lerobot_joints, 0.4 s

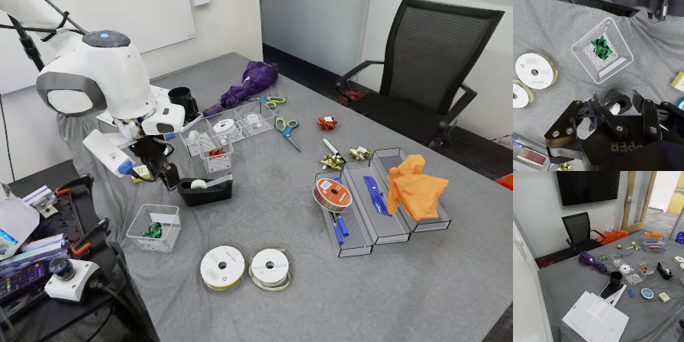R joints -16 -2 -13 -155 4 153 -42, 361 -188 139, 2 4 -100, -15 99 3, 61. Camera 271 -752 633, 39 63 -67, 81 -58 -7
{"j1.pos": -15.6, "j2.pos": -1.8, "j3.pos": -12.7, "j4.pos": -154.9, "j5.pos": 3.8, "j6.pos": 153.4, "j7.pos": -41.9, "grip.pos": 70}

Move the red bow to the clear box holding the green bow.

{"j1.pos": -12.0, "j2.pos": 2.1, "j3.pos": -9.2, "j4.pos": -148.2, "j5.pos": 5.3, "j6.pos": 149.1, "j7.pos": -38.0, "grip.pos": 68}
